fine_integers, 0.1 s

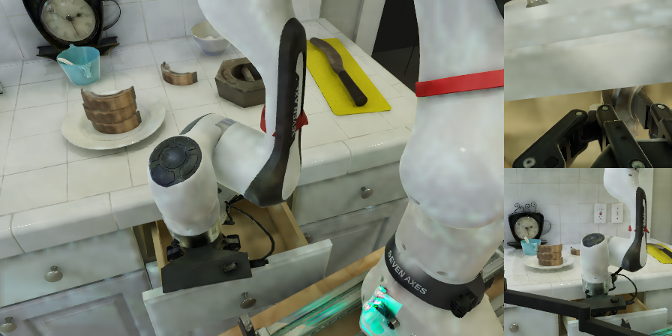R 270 225 53, 12 -13 -98, 36 93 -8, 27. Camera -130 374 714, 62 -38 -69, -51 -86 1
27048,22539,5311,5438,29421,-1649,2717

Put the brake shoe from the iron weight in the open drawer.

26814,22558,5411,5437,29461,-1630,22
